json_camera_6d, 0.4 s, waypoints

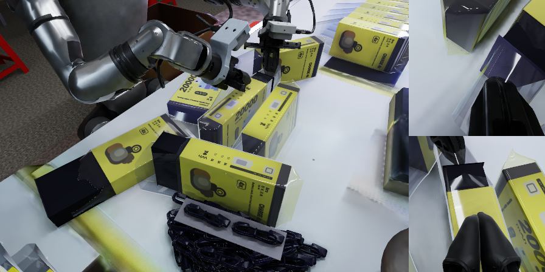R 86 -114 575, 70 9 70, 61 43 -67, 0. L 150 -138 649, -7 100 -1, -100 -7 -5, 0. Camera 446, -5 -71 -70
{"right": {"position": [0.086, -0.114, 0.575], "rotation": [0.362, -0.900, -0.243, 0.611, 0.426, -0.668], "gripper": 0.000}, "left": {"position": [0.150, -0.138, 0.649], "rotation": [0.047, -0.004, -0.999, -0.996, -0.073, -0.046], "gripper": 0.000}}

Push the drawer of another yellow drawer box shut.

{"right": {"position": [0.087, -0.112, 0.567], "rotation": [0.362, -0.897, -0.252, 0.600, 0.432, -0.673], "gripper": 0.000}, "left": {"position": [0.149, -0.135, 0.647], "rotation": [0.041, -0.012, -0.999, -0.996, -0.077, -0.040], "gripper": 0.000}}
